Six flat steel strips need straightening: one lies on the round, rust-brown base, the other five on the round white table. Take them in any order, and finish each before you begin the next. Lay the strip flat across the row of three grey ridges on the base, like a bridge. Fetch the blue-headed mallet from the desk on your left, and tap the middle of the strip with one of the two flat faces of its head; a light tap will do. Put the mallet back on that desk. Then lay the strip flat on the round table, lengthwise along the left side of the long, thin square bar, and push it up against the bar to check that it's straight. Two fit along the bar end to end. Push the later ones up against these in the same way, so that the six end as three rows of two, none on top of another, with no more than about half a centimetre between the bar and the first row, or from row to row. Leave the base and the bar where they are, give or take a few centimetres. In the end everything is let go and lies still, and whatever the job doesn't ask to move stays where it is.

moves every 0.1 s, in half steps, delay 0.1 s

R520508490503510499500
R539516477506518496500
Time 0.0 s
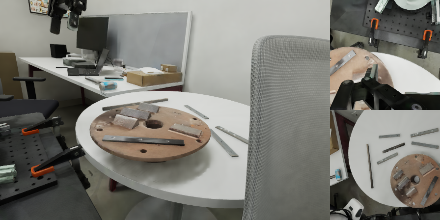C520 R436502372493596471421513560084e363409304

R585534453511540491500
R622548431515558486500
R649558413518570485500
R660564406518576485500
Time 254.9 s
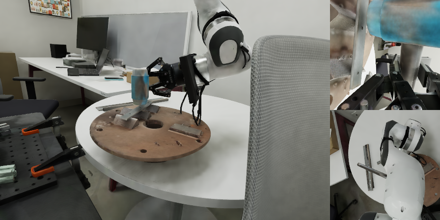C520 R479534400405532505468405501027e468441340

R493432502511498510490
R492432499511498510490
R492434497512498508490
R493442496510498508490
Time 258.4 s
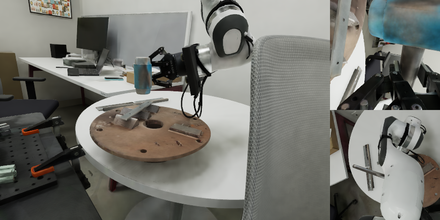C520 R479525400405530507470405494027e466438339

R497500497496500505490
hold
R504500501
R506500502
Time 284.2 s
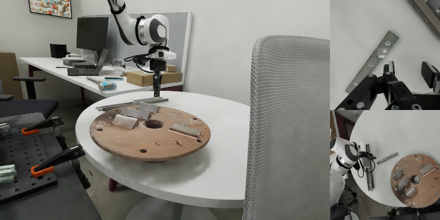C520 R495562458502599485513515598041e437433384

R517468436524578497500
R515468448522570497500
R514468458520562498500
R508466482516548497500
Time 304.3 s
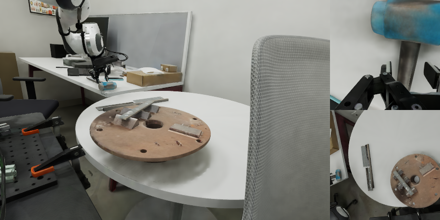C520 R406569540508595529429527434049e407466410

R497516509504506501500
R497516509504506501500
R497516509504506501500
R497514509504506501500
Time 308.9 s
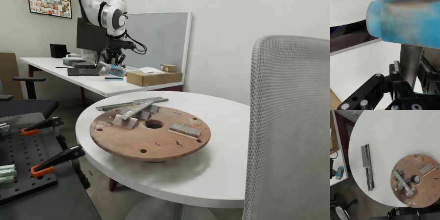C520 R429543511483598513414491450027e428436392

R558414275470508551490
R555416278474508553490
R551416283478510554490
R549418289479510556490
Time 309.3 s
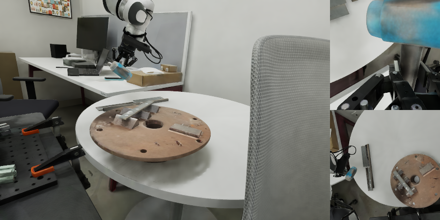C520 R444538482459591501415462463027e439428378

R546420292481512557490
R546422298485512558490
R545424302487512559490
R546428305490512562490
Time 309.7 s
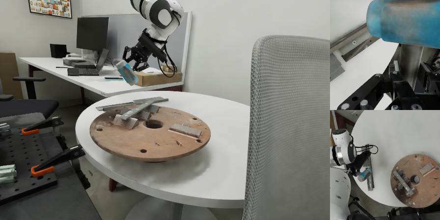C520 R457535454436577496425437478027e447425365

R546428311493514565490
R547432320497516566490
R552434330499516567490
R549434354502516564490
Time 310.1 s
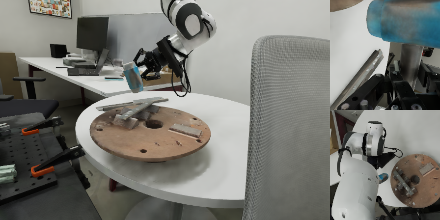C520 R469534423418557498443418492027e456428354

R546432374503514560490
R532432411507510549490
R520428441510506541490
R504426474511502529490
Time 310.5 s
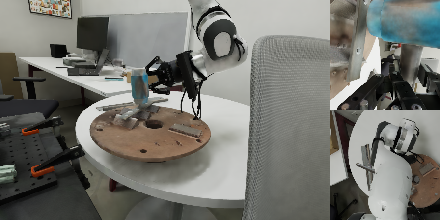C520 R479535402407537505463407501027e465437346

R493420496514498521490
R485418506514496515490
R483416507512496515490
R482418504513496513490
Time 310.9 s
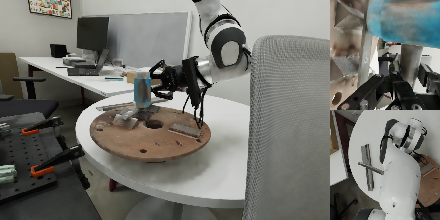C520 R481535400406533506467406502027e467441344

R480420504512496515490
R482428498511496512490
R485446493508496509490
R489466490505498504490
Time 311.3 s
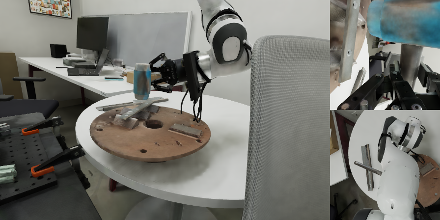C520 R480528402404528506472404498027e467440344

R492484491
R492498493
R491504495
R492506497
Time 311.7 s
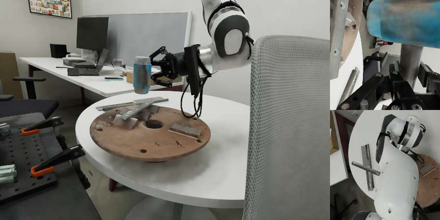C520 R479524401404527506472404496027e466438344

R496506501
R499504504
R503504505
R504504506
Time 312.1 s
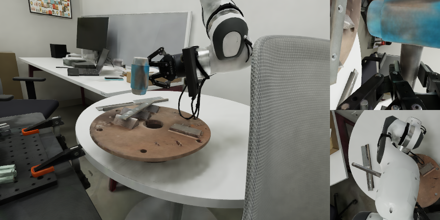C520 R478525400404526506474404496027e466438343

R503502503
hold
hold
hold
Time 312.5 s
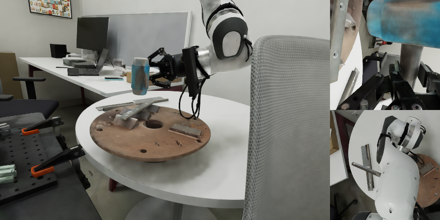C520 R478525400404527506473404495027e466438343

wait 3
R500522500
R502544501
R503572499
R503594497
R502612494
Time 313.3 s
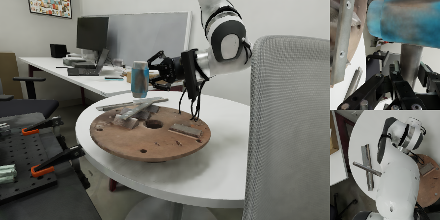C520 R478529401404528508472404496027e467439343

R503598492
R504522495499494502490
R510448495500492500490
R515424494499492496490
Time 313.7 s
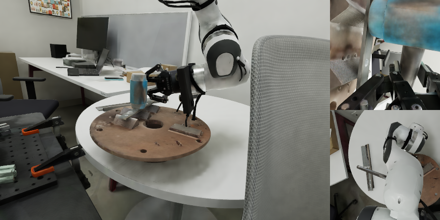C520 R477537401404525509474403496027e469443343

R512408496499494497490
R508428496
R503456497
R497482495
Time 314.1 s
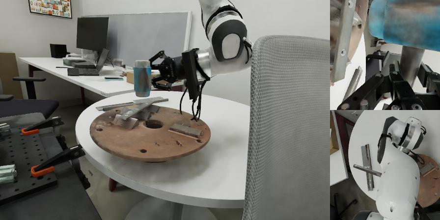C520 R479527401405529507471405495027e466439343

R493496496496498507490
R494500498496500505490
hold
hold
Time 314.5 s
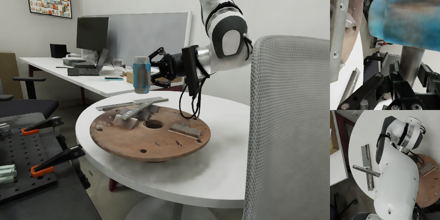C520 R478525400404528506472404496027e465437343

R506500502
R506500502
R506500502
R505498504
R505498504
R505500504
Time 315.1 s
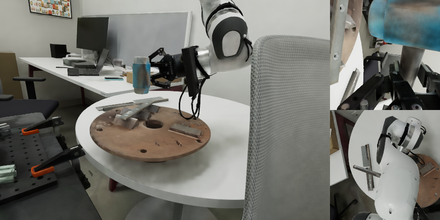C520 R478525400404527507473404497027e466438343

hold
hold
hold
hold
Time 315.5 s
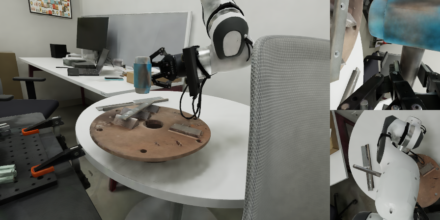C520 R479525401404527507473404496027e466438343

hold
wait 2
R487500519502496494490
R476500540504494487490
R452502587507488473490
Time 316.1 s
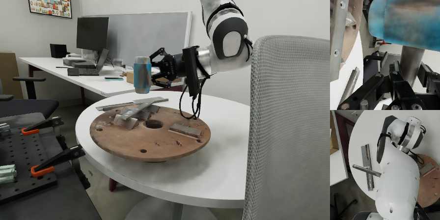C520 R479525402404527507473404495027e466438344

R431506625510482457490
R408504651511478447490
R394500661514476439490
R393500658515476437490
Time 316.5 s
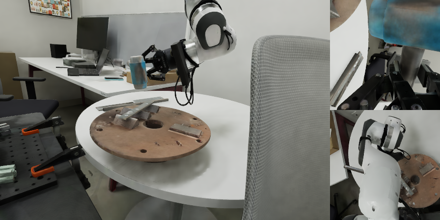C520 R471526422409541502459410487027e461434350

R398504649515476435490
R406512642519478437490
R416520639521478435490
R422526639523478436490
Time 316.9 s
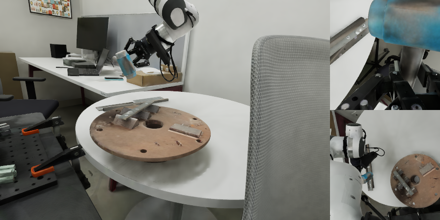C520 R454525450423564497439426473027e450426361

R427530642525476437490
R429530649527476437490
R431528656529476438490
R433526663532476441490
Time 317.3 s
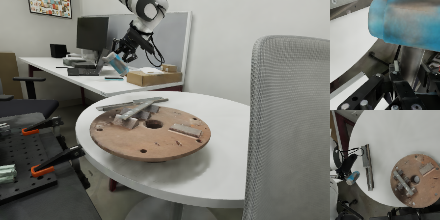C520 R439529473444583498425448459027e440423371

R437526671536476442490
R440530680539476446490
R442536687541474446490
R442542694541474446490
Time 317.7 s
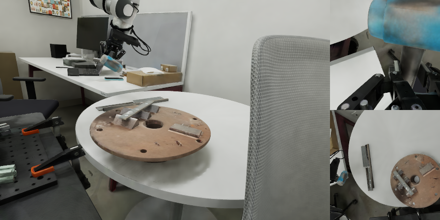C520 R425533495466594506421475445027e431426382

R440542699542474449490
R439550695544474451490
R441558689542474455490
R451578665536478461490
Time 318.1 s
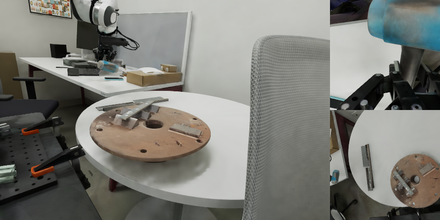C520 R413541519486597518424501435027e422437395

R460596647532480466490
R475602618527484475490
R485600596523486480490
R494580576520488484490
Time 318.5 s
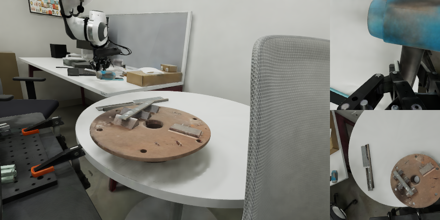C520 R405558533496597526429515431027e414453405

R499558565520490485490
R499532559517490487490
R497516554517488487490
R494502549516488489490
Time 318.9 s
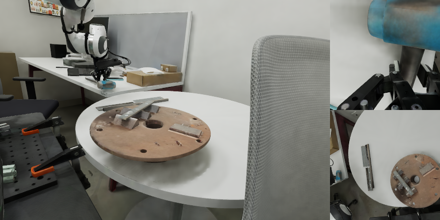C520 R405571537497596527429517432027e411465409

R492498544515488488490
R492500535515486488490
R492502531513486487490
R493500527513486487520
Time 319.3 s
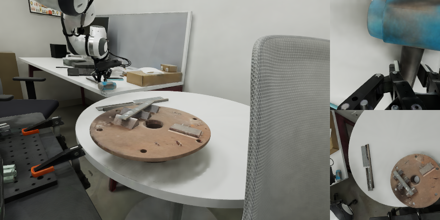C520 R405572539497596529428518433027e411469410

R494500525513486487520
R494500523511486487520
R493504521511486487512
R491512514508486488500
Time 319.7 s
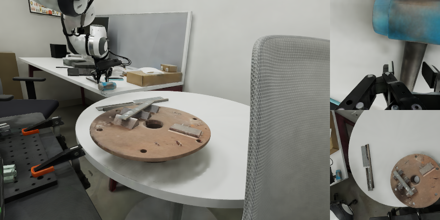C520 R405570541497595530428519433045e410470410

R490514511508488490500
R493514508506490494500
R500508506504494495500
R505500504
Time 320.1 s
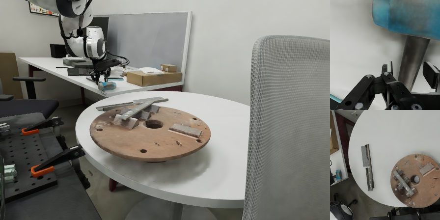C520 R404572542500594533433524430046e408471410

R506496502
R504494501
hold
R499476497
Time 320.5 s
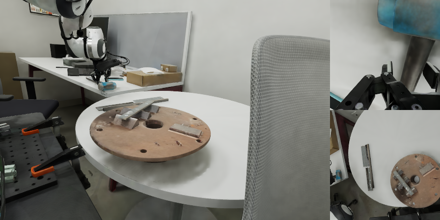C520 R404572543501594534434526430046e408471410

R499454496
R498404493
R500360487
R511340460495506503500
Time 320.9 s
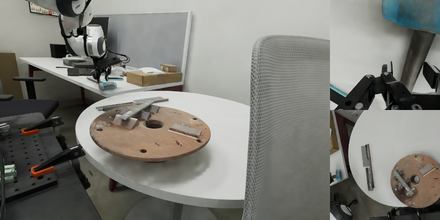C520 R405567545501593536434528430046e408468410

R521344425490510505500
R539388370484520509500
R552428325482530511500
R564464289479536512500
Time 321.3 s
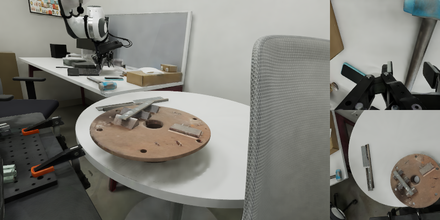C520 R410545543503593537431528433046e411452405

R568482270481540513500
R570486258484542511500
R571484254484544511500
R569480253484544509500
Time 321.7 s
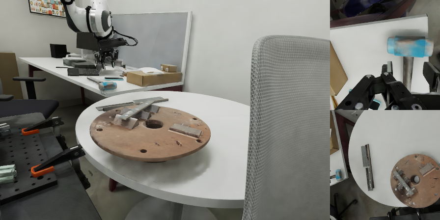C520 R422543519504595530420521444046e417432393

R569478255486546510500
R567476261487546508500
R566476263489546509500
R565476267489546509500
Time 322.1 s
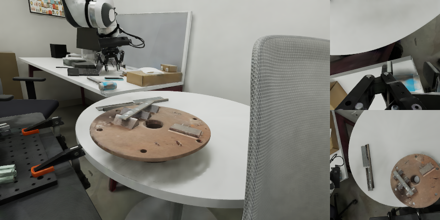C520 R435541491505597523410514459046e418417378

R566478271489546509500
R565478273489544507500
R564478277489542507500
R563478279490540505500
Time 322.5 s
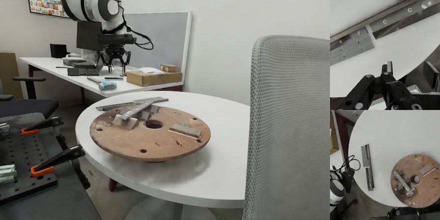C520 R448539463505599516403508479046e416407364

R562478281490540505500
R562480282490538505500
R559480284489538507500
R557480285489538509500
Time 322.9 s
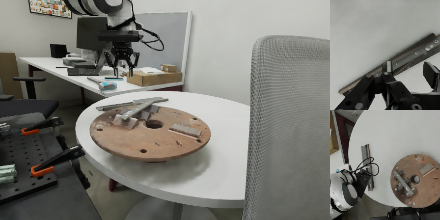C520 R460538440505599512400506496046e411401352

R556480287489540509500
R554482293489540509500
R551482296489540509500
R542484316491534509500
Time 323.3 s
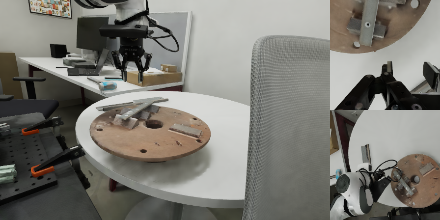C520 R473536412504600506401503515046e407398342

R534486334491530508500
R518490371492522506500
R503494402492518506500
R487496437494510504500
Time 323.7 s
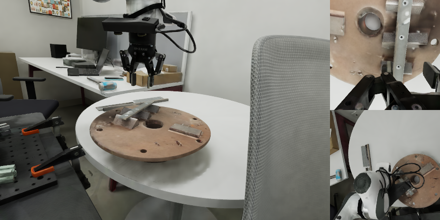C520 R485534387502600502405501533046e404397335

R478498459494506504500
R474498470497502503500
R473498474
R473498474
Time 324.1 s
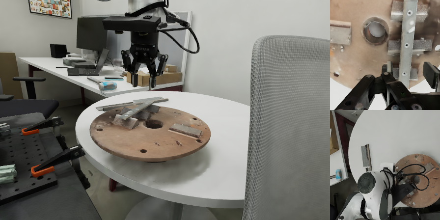C520 R486533384501600501406501535046e404397334

R473498474
R478498478
R484496484
R492496491
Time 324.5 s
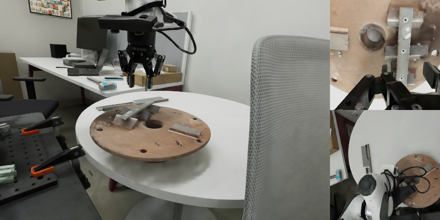C520 R483534381500600501406500535046e402397333

R497498497
hold
R503502503
R503504503
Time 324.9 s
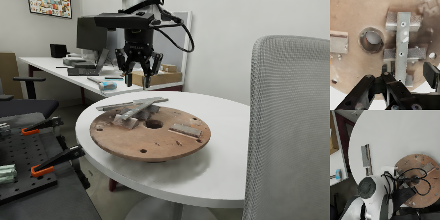C520 R482533380500600500406500535046e400397332

R503504503
R503504503
R503504503
R503504503
R503504503
R503504503
R505502504
R505500504
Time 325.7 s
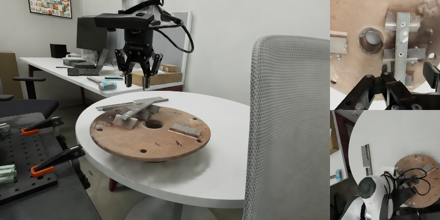C520 R482533380500600500406500535046e400397332

R505500504
R505500504
R504500501
hold
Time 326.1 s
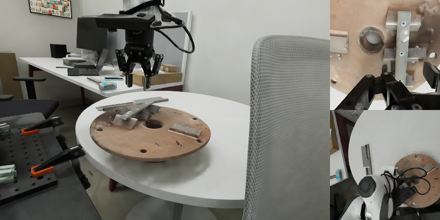C520 R482533380500600500406500535046e401397333

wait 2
R500520500
R500542500
R500562500
R498574499
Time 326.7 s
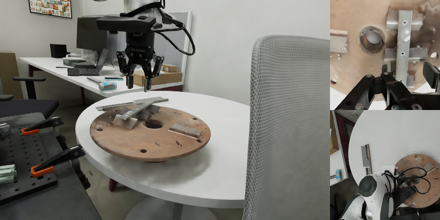C520 R483535381500600500406500535046e403397334

R495572496
R495562496
R497548497
R497536497
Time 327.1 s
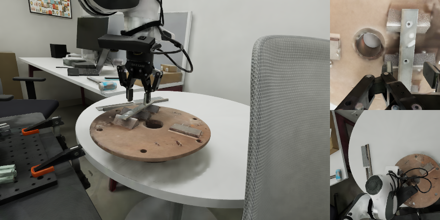C520 R483545381499600500406499535046e411399338

R497526497
R497518497
R499514497
R499512497
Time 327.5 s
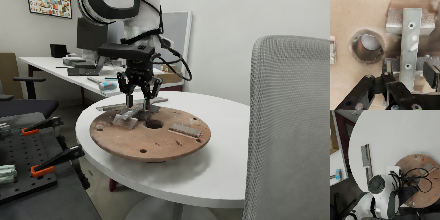C520 R483549381499600500406499535046e415400341

R499508497
R497504497
hold
hold
